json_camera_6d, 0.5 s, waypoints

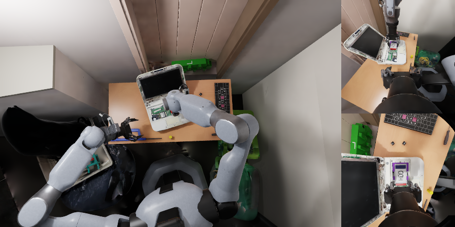R 15 -30 1332, -2 11 99, 31 95 -9, 59. L -164 77 1239, 63 -9 78, 34 92 -17, 86. Camera 1363, 0 -14 -99
{"right": {"position": [0.015, -0.030, 1.332], "rotation": [0.950, -0.307, 0.057, 0.311, 0.946, -0.093], "gripper": 0.059}, "left": {"position": [-0.164, 0.077, 1.239], "rotation": [0.701, -0.374, -0.607, 0.342, 0.923, -0.174], "gripper": 0.086}}

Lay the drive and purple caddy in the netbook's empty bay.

{"right": {"position": [0.014, -0.030, 1.337], "rotation": [0.951, -0.304, 0.056, 0.308, 0.947, -0.093], "gripper": 0.019}, "left": {"position": [-0.164, 0.077, 1.239], "rotation": [0.701, -0.375, -0.607, 0.342, 0.923, -0.175], "gripper": 0.086}}
